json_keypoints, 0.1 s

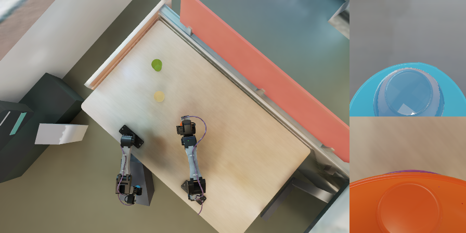R 325 62 80, 25 28 -93, 75 -66 1, 73. L -414 -11 -310, -31 -24 -92, -62 79 0, 70. Camera 280 123 1300, 4 3 -100, 66 -75 0
{"right": {"points": [294.3, 28.9, 190.7, 289.7, 92.9, 79.1, 359.9, 31.8, 80.0]}, "left": {"points": [-376.3, 17.5, -199.5, -441.3, 24.5, -309.8, -385.7, -46.5, -310.2]}}

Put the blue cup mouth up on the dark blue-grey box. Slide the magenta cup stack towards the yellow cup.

{"right": {"points": [294.3, 28.9, 190.7, 291.1, 91.7, 79.1, 358.6, 33.0, 80.0]}, "left": {"points": [-371.7, 20.2, -208.2, -438.1, 24.2, -317.2, -384.2, -44.7, -317.5]}}
